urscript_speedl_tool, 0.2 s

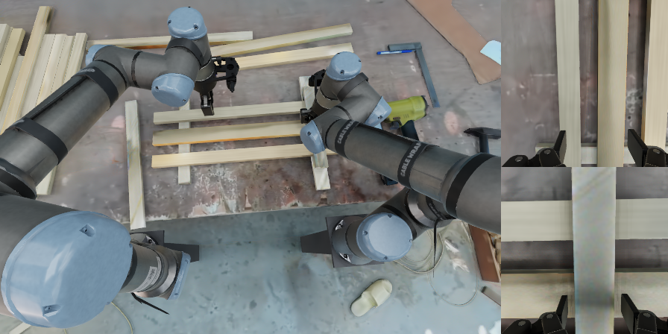R 222 840 426, 0 100 0, 100 0 7, 60. L -138 727 442, 0 100 0, 8 0 -100, 68. Camera 895, -1 95 30, 100 1 0

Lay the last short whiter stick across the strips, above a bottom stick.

speedl(in_tool([0.014, -0.005, -0.092, 0.00, 0.00, 0.00]), a=5) # right
rq_move(82) # right
speedl(in_tool([0.000, 0.000, 0.000, 0.00, 0.00, 0.00]), a=5) # left
rq_move(56) # left
